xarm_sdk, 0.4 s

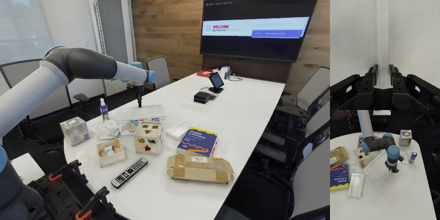R 797 334 146, 0 0 -100, 67 74 0, 21. Camera 65 -487 651, 70 55 -46, 62 -79 -1
arm.set_servo_cartesian([797.5, 334.0, 146.3, -179.9, -0.2, 138.1])
arm.set_gripper_position(211)

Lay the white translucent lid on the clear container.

arm.set_servo_cartesian([796.9, 333.2, 141.8, -179.7, -0.2, 138.3])
arm.set_gripper_position(0)
